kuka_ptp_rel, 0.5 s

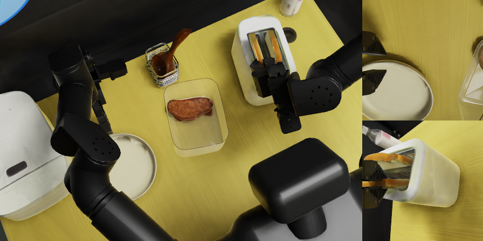R joints 39 -142 -31 -147 25 27 73, 416 -198 200, 60 -30 -74, 20 95 -22, 8. L joints 81 157 46 -51 40 14 -87, 483 252 66, -42 4 -91, -90 8 42, 26. Camera 27 241 1360, 28 -14 -95, -45 -89 0

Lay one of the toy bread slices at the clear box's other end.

R: PTP_REL {A1 -3.96, A2 1.22, A3 -3.68, A4 0.69, A5 -5.00, A6 -4.73, A7 1.26}
R: GRIP(0.0)
